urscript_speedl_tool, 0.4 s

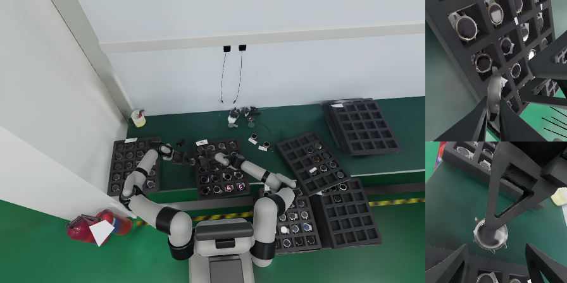R -105 1171 531, -87 49 9, -22 -53 82, 57. L -151 1185 525, 65 76 3, 73 -63 -26, 11. Camera 1316, -1 87 49, 100 1 0

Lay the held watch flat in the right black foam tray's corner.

speedl(in_tool([-0.001, 0.000, 0.011, 0.00, 0.00, 0.00]), a=5) # right
rq_move(90) # right
speedl(in_tool([0.000, 0.000, 0.000, 0.00, 0.00, 0.00]), a=5) # left
rq_move(254) # left
